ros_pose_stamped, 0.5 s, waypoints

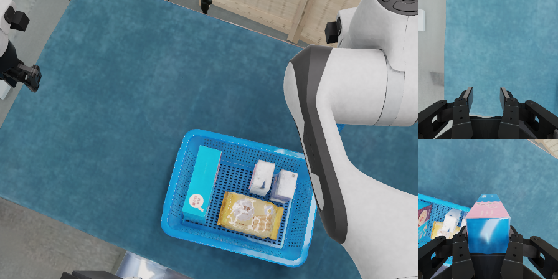R 577 -118 353, 3 -7 -100, 43 -90 8, 44. L 401 508 291, 0 -1 -100, 13 -99 1, 40. Camera 194 2 1090, 28 11 -95, 37 -93 0
right_pose: {position: {x: 0.5769, y: -0.1182, z: 0.3529}, orientation: {x: 0.975, y: 0.219, z: 0.009, w: 0.037}}
right_gripper: {position: 0.0435}
left_pose: {position: {x: 0.4014, y: 0.5083, z: 0.2909}, orientation: {x: 0.998, y: 0.066, z: 0.000, w: 0.003}}
left_gripper: {position: 0.0399}

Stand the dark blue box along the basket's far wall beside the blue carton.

right_pose: {position: {x: 0.4409, y: 0.0373, z: 0.3629}, orientation: {x: 0.998, y: 0.063, z: 0.000, w: 0.027}}
right_gripper: {position: 0.0433}
left_pose: {position: {x: 0.4014, y: 0.5082, z: 0.2909}, orientation: {x: 0.998, y: 0.067, z: 0.000, w: 0.003}}
left_gripper: {position: 0.0397}
